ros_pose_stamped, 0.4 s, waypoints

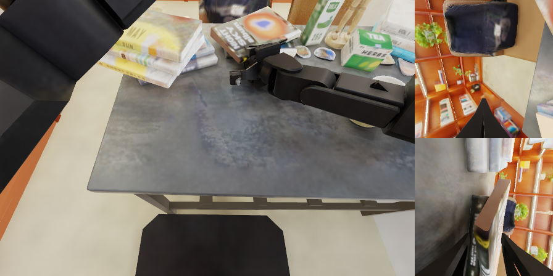R 670 -84 38, 87 40 -29, 26 11 96, 41. L 828 -9 201, 86 -6 -50, -50 4 -87, 0. Base. Camera 216 26 387, 47 0 -88, 1 -100 0
right_pose: {position: {x: 0.6701, y: -0.0839, z: 0.0377}, orientation: {x: 0.435, y: 0.674, z: 0.504, w: 0.320}}
right_gripper: {position: 0.0407}
left_pose: {position: {x: 0.8275, y: -0.0088, z: 0.2012}, orientation: {x: -0.589, y: 0.635, z: -0.365, w: 0.341}}
left_gripper: {position: 0.0000}
base: {forward: 0.0000, left: 0.0000, turn_left: 0.000}

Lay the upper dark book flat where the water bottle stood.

right_pose: {position: {x: 0.6714, y: -0.0836, z: 0.0414}, orientation: {x: 0.433, y: 0.672, z: 0.508, w: 0.322}}
right_gripper: {position: 0.0000}
left_pose: {position: {x: 0.8275, y: -0.0089, z: 0.2011}, orientation: {x: -0.589, y: 0.636, z: -0.365, w: 0.341}}
